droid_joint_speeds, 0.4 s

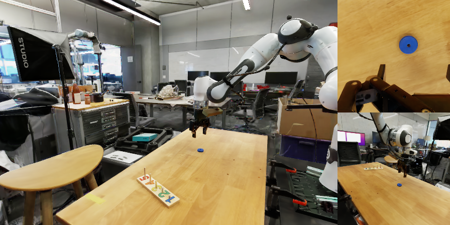R joints -56 40 47 -111 -41 135 34, 604 -132 93, 2 -1 -100, 34 94 0, 84. Camera 251 809 441, 50 -84 -20, -86 -51 -1

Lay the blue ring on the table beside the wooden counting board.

[0.03, -0.01, -0.03, 0.00, 0.01, 0.01, -0.01, 0.00]
